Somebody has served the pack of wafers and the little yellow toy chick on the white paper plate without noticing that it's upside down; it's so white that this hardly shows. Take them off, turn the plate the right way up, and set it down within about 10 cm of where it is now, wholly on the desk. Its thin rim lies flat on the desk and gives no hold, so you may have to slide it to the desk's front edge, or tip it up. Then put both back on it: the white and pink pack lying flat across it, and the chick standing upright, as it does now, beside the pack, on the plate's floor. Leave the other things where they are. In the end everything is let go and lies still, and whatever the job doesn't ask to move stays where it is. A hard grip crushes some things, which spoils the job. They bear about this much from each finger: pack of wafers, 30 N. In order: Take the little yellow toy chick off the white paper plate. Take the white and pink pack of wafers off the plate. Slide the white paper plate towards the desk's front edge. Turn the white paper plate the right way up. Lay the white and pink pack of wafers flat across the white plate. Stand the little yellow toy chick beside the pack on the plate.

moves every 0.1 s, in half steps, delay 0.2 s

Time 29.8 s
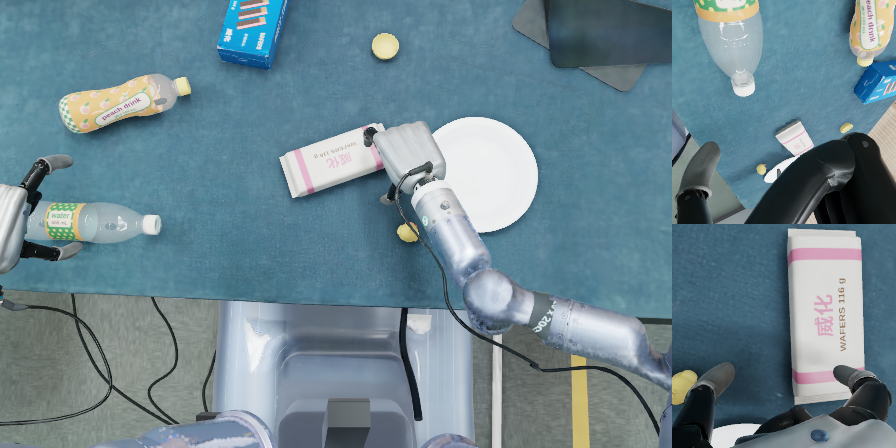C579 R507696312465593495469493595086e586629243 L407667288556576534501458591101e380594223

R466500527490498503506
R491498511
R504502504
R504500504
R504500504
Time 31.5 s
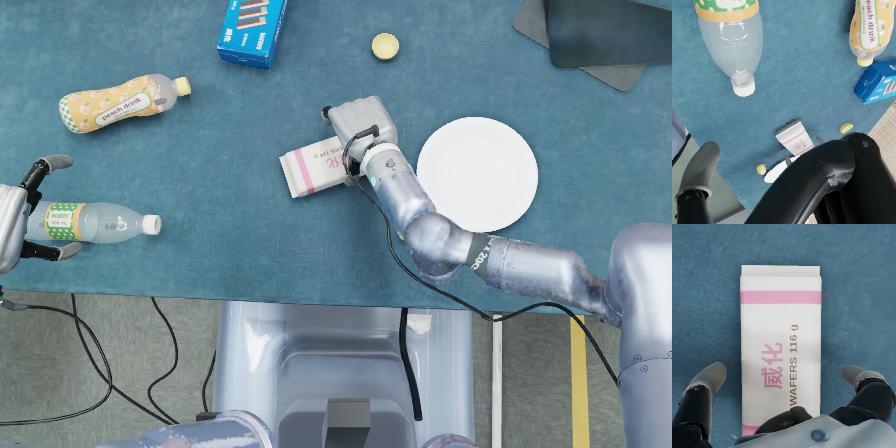C579 R499702318477597492467500594093e570625257 L407667288556576534501458591101e380594223

R500518500502498498460
R496506498500498498460
R496500498500498500479
R498500496500498500483
R498500498500500500483
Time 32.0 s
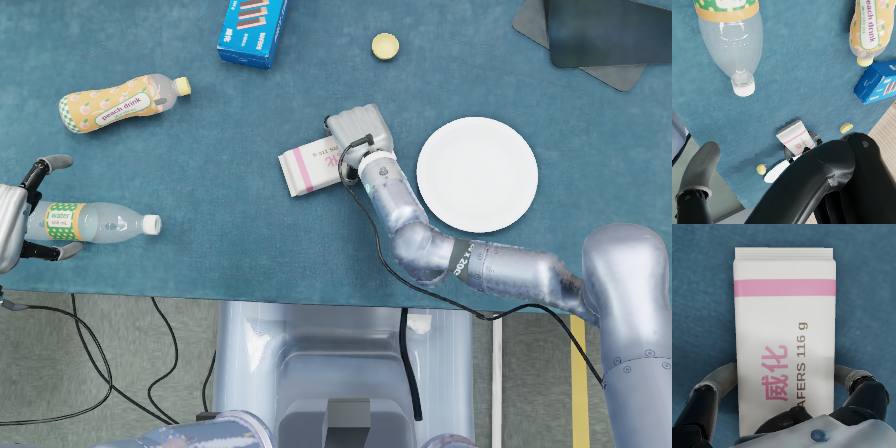C579 R499707318478597492467500594073e567625258 L407667288556576534501458591101e380594223

R498500498500500500483
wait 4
R502468498
R506436497500502500490
R555438503504526500490
R600460499506546499490
R628480494506552499490
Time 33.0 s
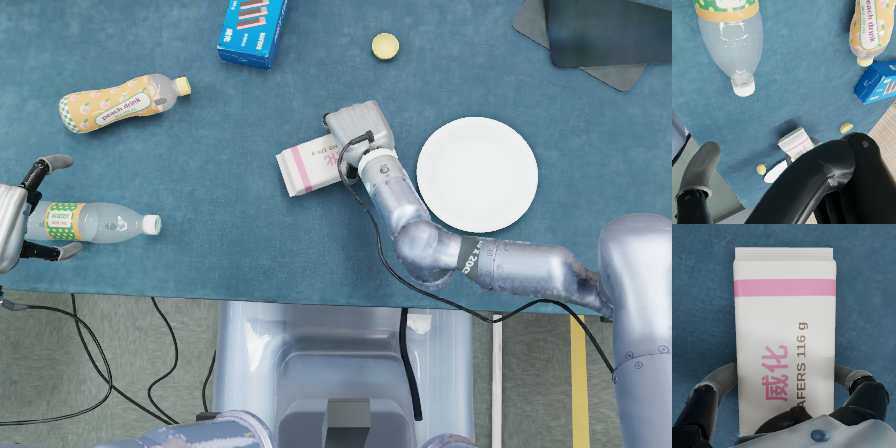C579 R501697317477597494472499596073e571623258 L407667288556576534501458591101e380594223

R628484494508552499490e534508481
R630492494506546499490e534502481
R628498492504540498490
R632500494506540497490
R628502492506538497490
